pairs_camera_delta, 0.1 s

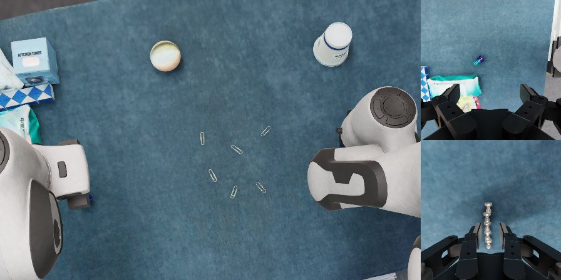R 276 23 1237, 0 22 98, -5 97 -22, 27. L -248 93 950, -1 24 97, 21 95 -23, 85. Camera 1248, 0 -22 -97

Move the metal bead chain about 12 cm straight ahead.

R: position x=-1 y=-2 z=+15 rotation rx=-0.3 ry=+0.0 rz=-0.5 grip=-1
